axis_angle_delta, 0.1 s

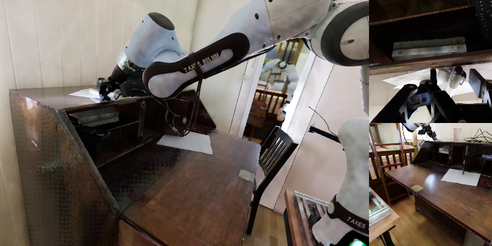R 838 88 266, 65 -19 -74, 28 96 0, 48. Camera 353 587 434, 32 -89 -33, -91 -39 16

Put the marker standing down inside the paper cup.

position: 1.3 0.3 -0.1; rotation: -0.36 -0.93 0.00 1.4; gripper: 0.8
